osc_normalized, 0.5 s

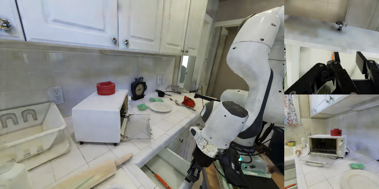R 237 232 -21, 20 -5 -98, 26 97 1, 34. Camera 333 632 447, 29 -90 -32, -94 -32 5

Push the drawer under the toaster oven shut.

[-0.037, 0.019, 0.004, -0.015, 0.001, 0.009, 0.22]
